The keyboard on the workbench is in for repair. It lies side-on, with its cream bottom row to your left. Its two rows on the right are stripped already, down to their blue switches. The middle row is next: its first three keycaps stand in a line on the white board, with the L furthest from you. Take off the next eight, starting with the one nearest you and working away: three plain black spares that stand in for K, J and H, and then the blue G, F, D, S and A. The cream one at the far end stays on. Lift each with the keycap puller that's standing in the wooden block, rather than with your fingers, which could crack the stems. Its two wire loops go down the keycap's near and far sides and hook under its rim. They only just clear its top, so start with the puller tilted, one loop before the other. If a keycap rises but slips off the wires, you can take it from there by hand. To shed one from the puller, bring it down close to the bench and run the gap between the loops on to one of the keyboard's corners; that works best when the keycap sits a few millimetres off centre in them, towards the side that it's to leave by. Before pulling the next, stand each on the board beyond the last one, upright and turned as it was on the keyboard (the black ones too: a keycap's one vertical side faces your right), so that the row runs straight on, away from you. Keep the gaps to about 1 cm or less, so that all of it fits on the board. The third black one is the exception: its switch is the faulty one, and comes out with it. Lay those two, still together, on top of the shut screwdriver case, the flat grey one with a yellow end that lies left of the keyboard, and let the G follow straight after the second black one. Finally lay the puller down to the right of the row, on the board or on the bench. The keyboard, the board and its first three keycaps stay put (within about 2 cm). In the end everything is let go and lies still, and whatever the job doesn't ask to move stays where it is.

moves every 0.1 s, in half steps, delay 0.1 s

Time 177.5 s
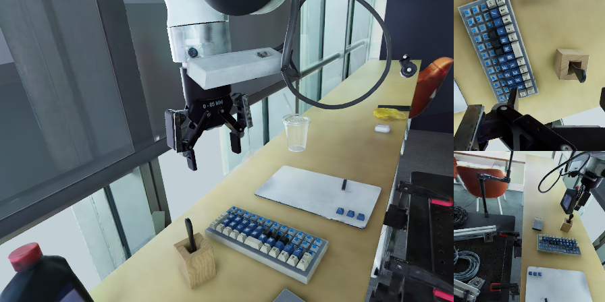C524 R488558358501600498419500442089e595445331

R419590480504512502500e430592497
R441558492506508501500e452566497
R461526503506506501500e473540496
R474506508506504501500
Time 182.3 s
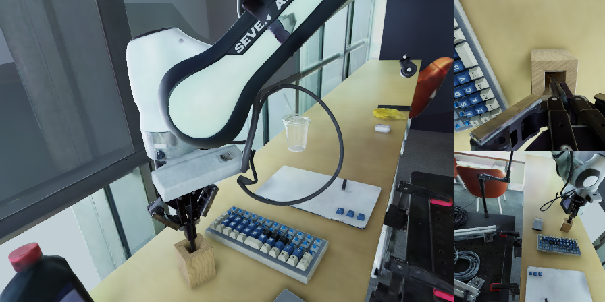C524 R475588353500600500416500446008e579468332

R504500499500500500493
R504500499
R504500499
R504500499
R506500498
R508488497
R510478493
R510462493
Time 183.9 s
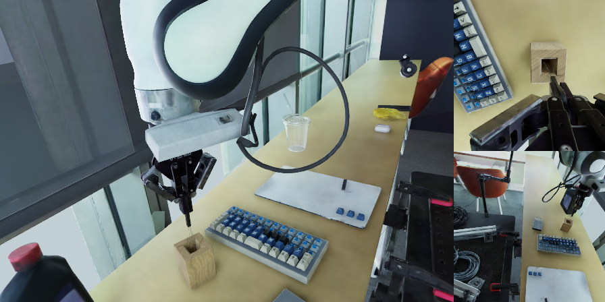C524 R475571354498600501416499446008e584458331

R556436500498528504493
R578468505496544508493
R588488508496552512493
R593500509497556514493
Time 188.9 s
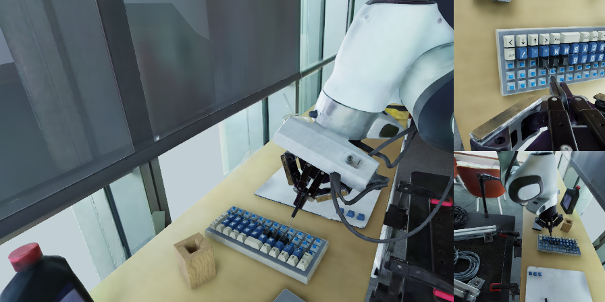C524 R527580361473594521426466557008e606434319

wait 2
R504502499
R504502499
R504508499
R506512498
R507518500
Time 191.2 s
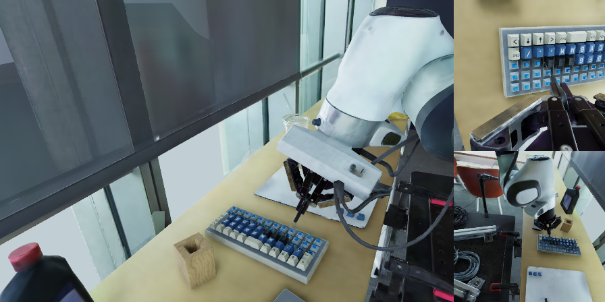C524 R528583361473594521426466557008e604435319

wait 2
R498500501
R495500503
R493500505
R493502505
R496502505
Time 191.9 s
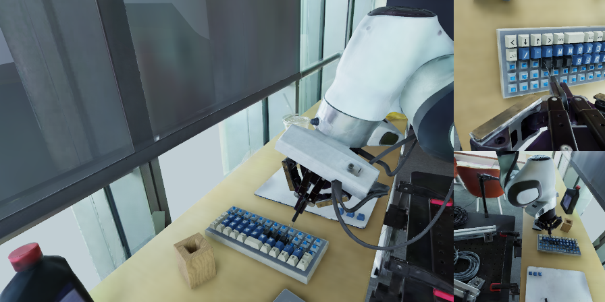C524 R527583361472594521426465557008e603436320

R499504503
R501506502
R500510500
R500512500
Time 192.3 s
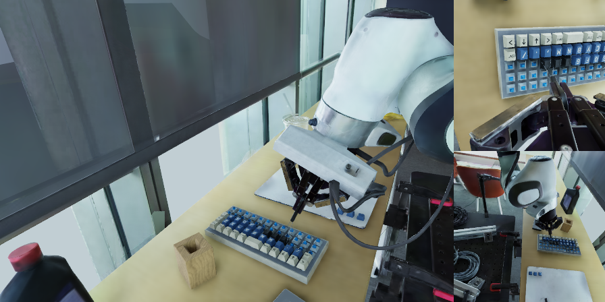C524 R527583362472594521426465557008e603436320

R498514501
R495510503495500493493
R492508506492500488493
R488502511486500480493
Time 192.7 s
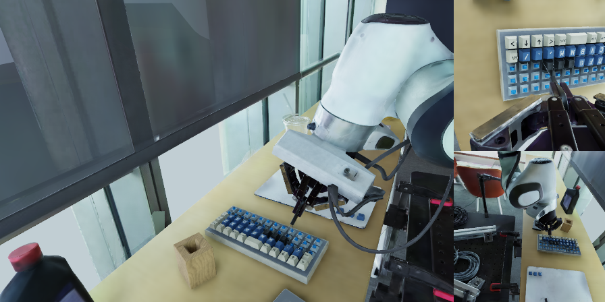C524 R527586361474595519425468558008e602437322

R484498516483500475493
R487496516481500472493
R490498514479500473493
R492498510483500478493
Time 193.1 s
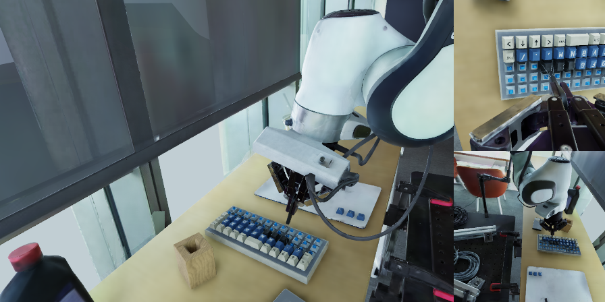C524 R524585364484598512422480560008e603437327

R491500508485500479493
R490504507485500479493
R491506504488500482493
R491506504490500485493
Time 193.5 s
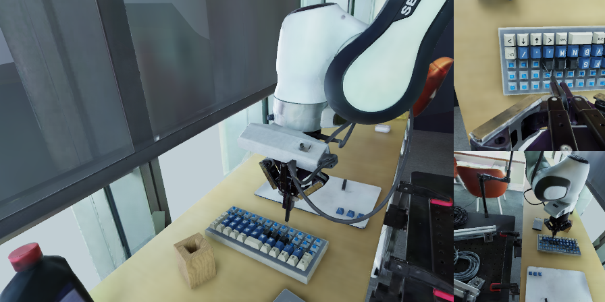C524 R523584365493600505421492561008e602438330

R493506505491500487493
R497504502492500488493
R501504502494500492493
R503502501498500494493
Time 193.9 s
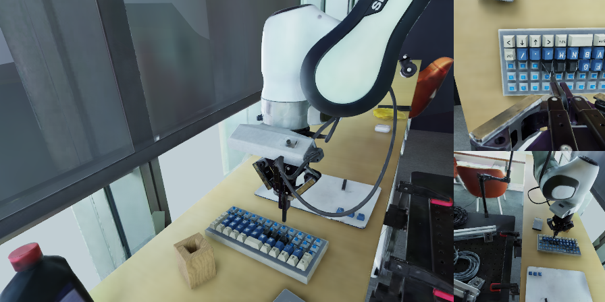C524 R521585366498600500421498561008e601440332

R504502499
R506502498
R504500499
hold
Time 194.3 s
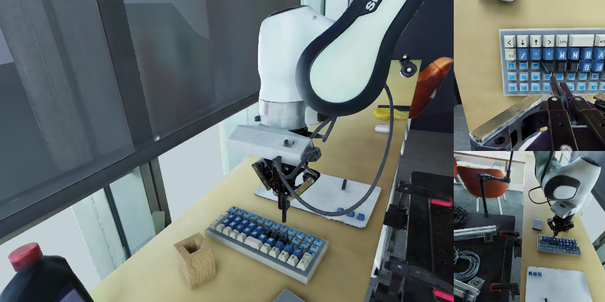C524 R521585366499600500421499561008e600440332

hold
hold
hold
hold
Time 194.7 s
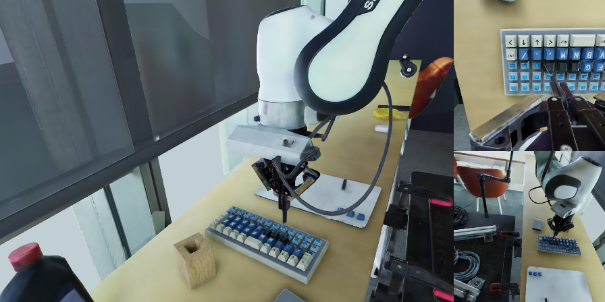C524 R521585366500600500420500561008e600440332

hold
R502498503
hold
hold
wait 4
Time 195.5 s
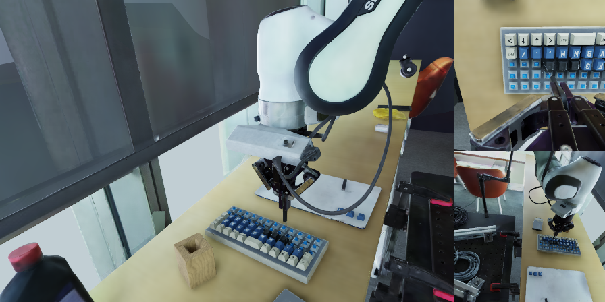C524 R521585366500600500420500561008e600440332

R500494500
R500490500
R500490500
R500490500
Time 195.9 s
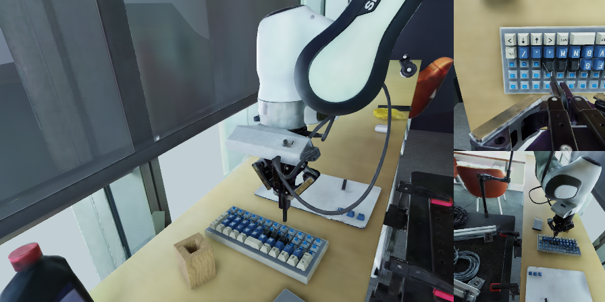C524 R521585366500600500421500561008e600440332

R502492499
R502492499
R502492499
R502492499
R502494499
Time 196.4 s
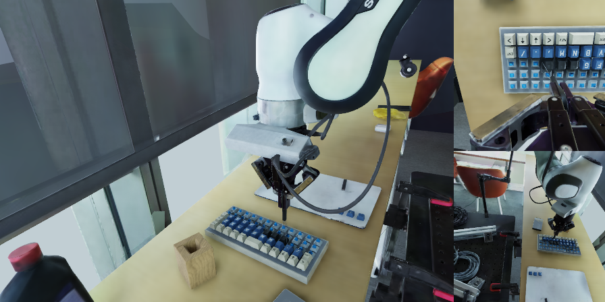C524 R521584366500600500421500561008e600440332

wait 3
R502494499
R501490497
R501486497
R501482497
R503476498
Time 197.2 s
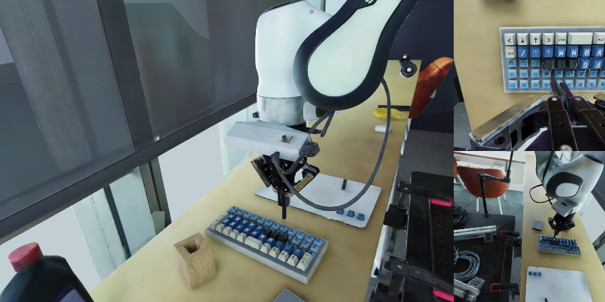C524 R521583366500600500421500561008e601439332

R505474497
R506470498
R508468497
R508478497
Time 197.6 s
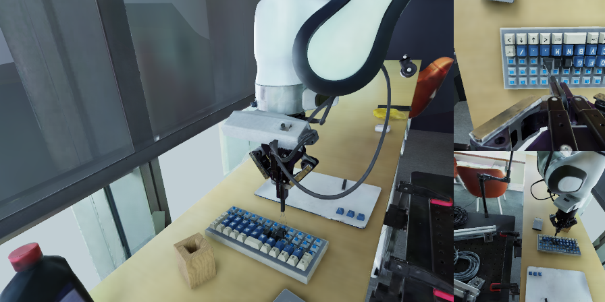C524 R520577366500600500421500561008e604437331

R508490497
R509500496
R509508496
R507508495
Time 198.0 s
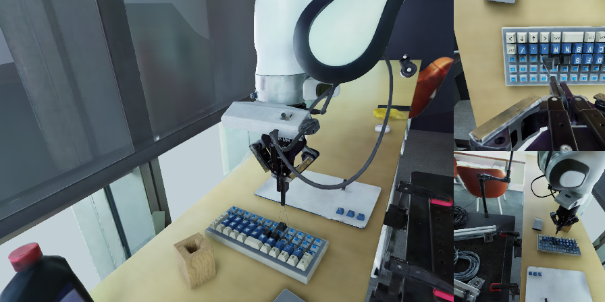C524 R521575366500600500421500561008e605436330

R502504499
hold
R497500502
R497500502
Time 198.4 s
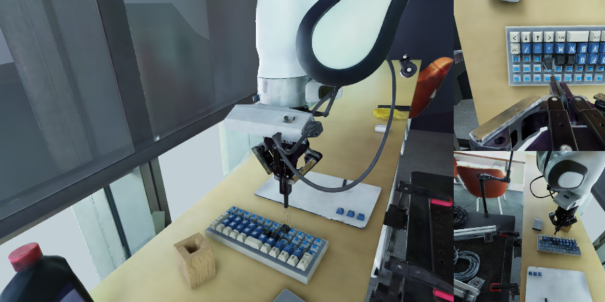C524 R522576366501600500421500561008e605436330

R496500501
R496500501
R496500501
R496500501
R497500502
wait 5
R503502486500490500493
R505502472500478500493
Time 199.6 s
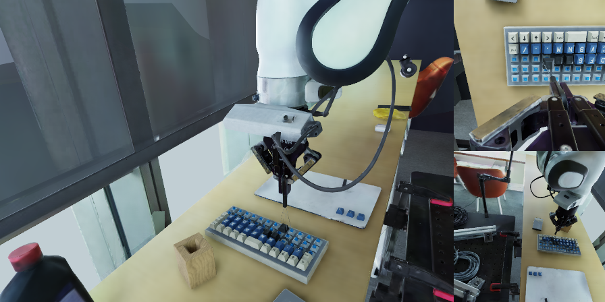C524 R521576366500600500420500561008e605436330

R511502452500464500493
R515500437497454499493
R519496429497448499493
R521492428498446501493
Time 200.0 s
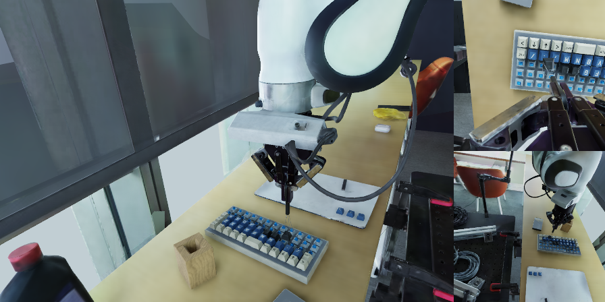C524 R522577360501600501412500548008e606435329

R522492429498444501493
R523492431498444501493
R523492431498444501493
R524492433498444501493
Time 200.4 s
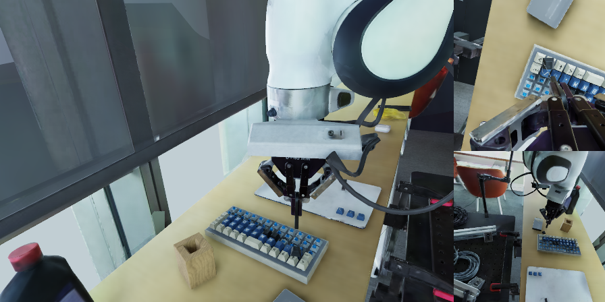C524 R524577350501600500403500524008e608433326

R523498434498444501493
R523502434498444501493
R518520452498456501493
R513532469498470501493
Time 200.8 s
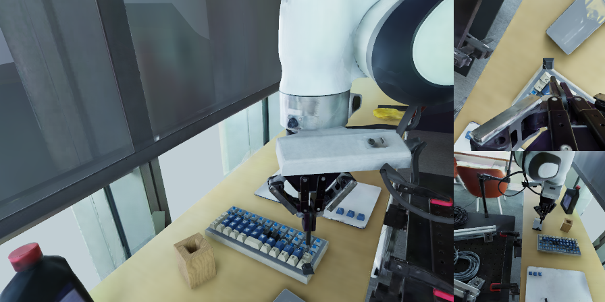C524 R526577340500600500400500498008e610432324

R510538486500480500493
R504536495500486500493
R499536498499490498493
R496532498497492499493
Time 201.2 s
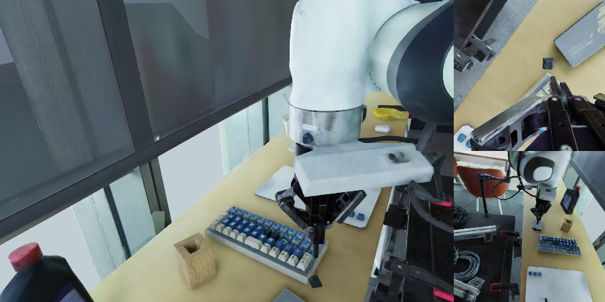C524 R529581337500600501401500490008e609433324

R494530499497494499493
R493530500
R491530501
R491530501
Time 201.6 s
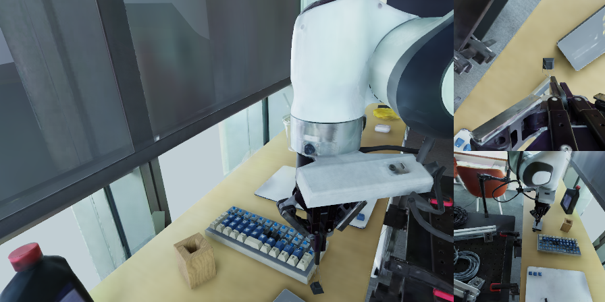C524 R529584337500600500401500489008e607434325

R491524501
R491518504
R489512505
R489510505
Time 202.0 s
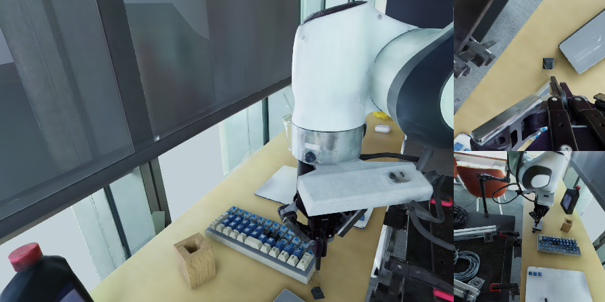C524 R529586336500600500401500489008e605435325

R489508505
R489508505
R489508505
R491508504
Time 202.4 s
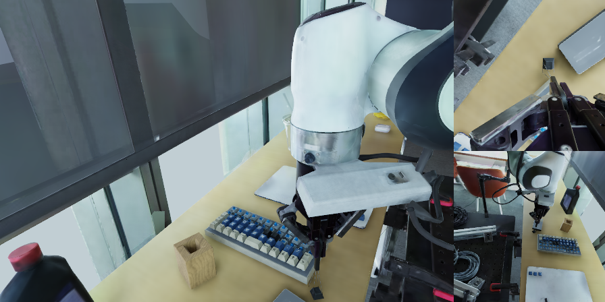C524 R529587337500600500401500487008e605435325

R495506503
hold
hold
R501498497
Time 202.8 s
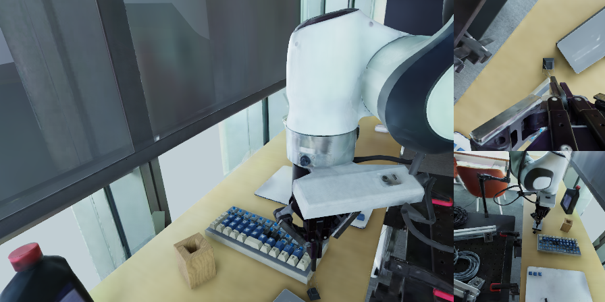C524 R528588338500600500401500487008e603436326

R502496496
R502496496
R502496496
R502496496
R502496496
R502496496
R503496498
R502496499
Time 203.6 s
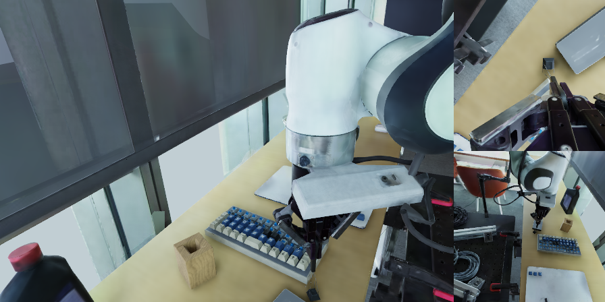C524 R528588337500600499401500487008e603436326

R503496501
R503496501
R503496501
R503498501
R504498499
R504500499
R504500499
R503502505
R501504509
R502506513
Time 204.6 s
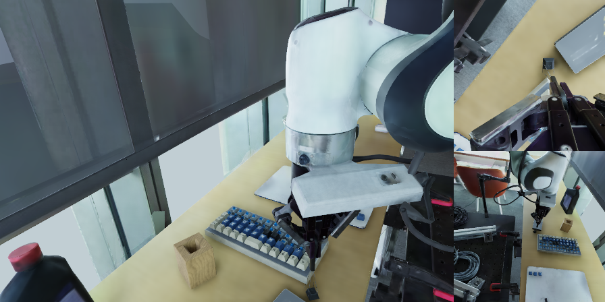C524 R527588338500600499401500487008e604436326

R499508516
R497510517
R496510512
R496510508
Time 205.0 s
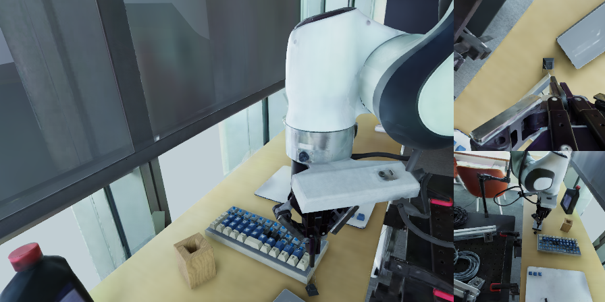C524 R528588339500600499401500487008e604436327

R495510503
R496510501
R496510501
R494508502
R494506502
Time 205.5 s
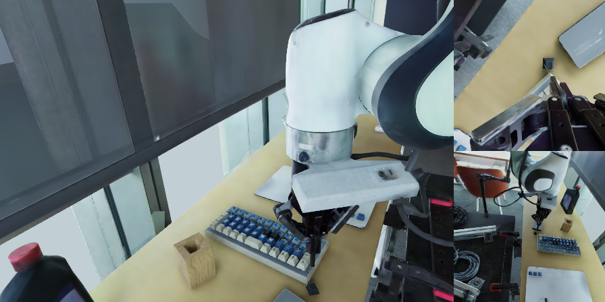C524 R528588340500600499401500487008e603437327

R492504503
R494502502
hold
hold
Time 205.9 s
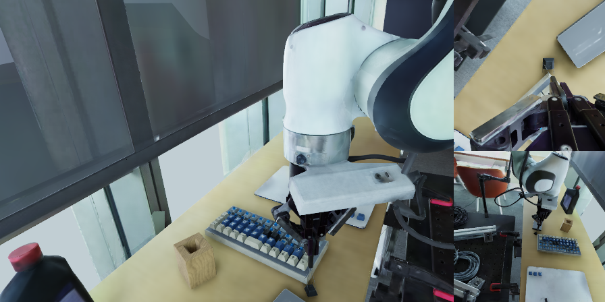C524 R527589340500600499401500487008e603437327

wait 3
R502498506
R500498510
R499498516
R500498517
